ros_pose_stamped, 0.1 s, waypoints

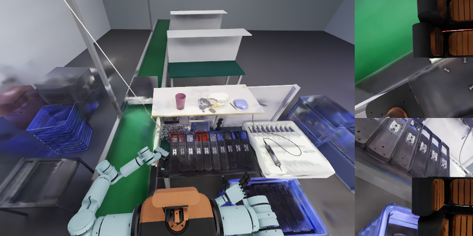R 276 -418 156, 78 -1 -62, -1 100 -2, 145, tips -79 -43 124, -126 -204 92, -101 -217 86, -14 -82 62, 5 -92 53. L 445 101 119, -54 39 -75, 83 7 -56, 139, tips -80 50 120, -116 206 91, -89 216 89, -12 83 62, 8 92 53. Camera -84 0 1219, 68 -4 -73, -6 -100 0
right_pose: {position: {x: 0.2758, y: -0.4184, z: 0.1562}, orientation: {x: -0.010, y: 0.901, z: -0.009, w: 0.434}}
right_gripper: {position: 0.1447}
right_thumb: {thumb_x: -0.0787, thumb_y: -0.0427, thumb_z: 0.1237}
right_index: {index_x: -0.1256, index_y: -0.2040, index_z: 0.0916}
right_middle: {middle_x: -0.1007, middle_y: -0.2174, middle_z: 0.0860}
right_ring: {ring_x: -0.0141, ring_y: -0.0815, ring_z: 0.0617}
right_little: {little_x: 0.0055, little_y: -0.0919, little_z: 0.0527}
left_pose: {position: {x: 0.4449, y: 0.1014, z: 0.1185}, orientation: {x: -0.679, y: -0.643, z: 0.064, w: 0.349}}
left_gripper: {position: 0.1387}
left_thumb: {thumb_x: -0.0801, thumb_y: 0.0498, thumb_z: 0.1200}
left_index: {index_x: -0.1155, index_y: 0.2060, index_z: 0.0914}
left_middle: {middle_x: -0.0887, middle_y: 0.2156, middle_z: 0.0892}
left_ring: {ring_x: -0.0121, ring_y: 0.0829, ring_z: 0.0623}
left_little: {little_x: 0.0083, little_y: 0.0918, little_z: 0.0533}

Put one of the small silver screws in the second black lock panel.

right_pose: {position: {x: 0.2759, y: -0.4178, z: 0.1563}, orientation: {x: -0.011, y: 0.901, z: -0.008, w: 0.434}}
left_pose: {position: {x: 0.4449, y: 0.1015, z: 0.1165}, orientation: {x: -0.682, y: -0.642, z: 0.062, w: 0.344}}
left_gripper: {position: 0.1394}
left_thumb: {thumb_x: -0.0801, thumb_y: 0.0490, thumb_z: 0.1202}
left_index: {index_x: -0.1157, index_y: 0.2063, index_z: 0.0911}
left_middle: {middle_x: -0.0888, middle_y: 0.2159, middle_z: 0.0890}
left_ring: {ring_x: -0.0121, ring_y: 0.0824, ring_z: 0.0610}
left_little: {little_x: 0.0083, little_y: 0.0916, little_z: 0.0529}
